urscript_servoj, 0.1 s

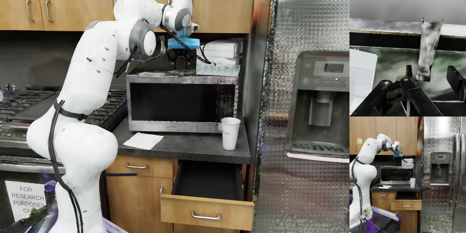R joints 9 30 5 -64 6 113 -25, 765 195 348, 28 20 -94, -58 82 0, 53. Camera -383 -598 608, 76 55 -35, 59 -81 0
servoj([0.1502, 0.5296, 0.0838, -1.1133, 0.1122, 1.9750, -0.4337])
rq_move(104)

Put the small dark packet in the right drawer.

servoj([0.1590, 0.5439, 0.0793, -1.1249, 0.1025, 2.0061, -0.4196])
rq_move(105)
